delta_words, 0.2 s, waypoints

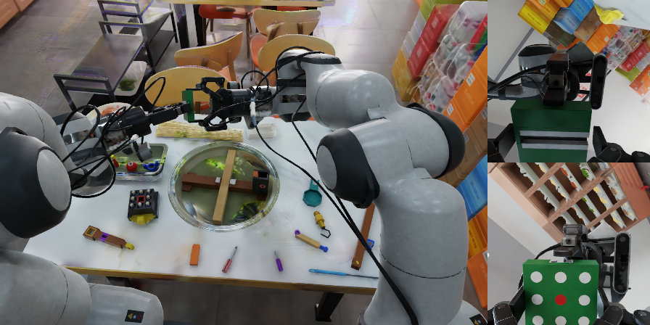R -148 561 651, -95 -16 -27, 4 78 -62, 79. L -145 562 652, 91 -5 41, -31 59 75, 89. Camera 952, 0 78 63, 100 0 0

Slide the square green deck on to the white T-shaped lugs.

R down 1 tipaway 0 close 40 L left 15 near 5 ccw 1 open 1
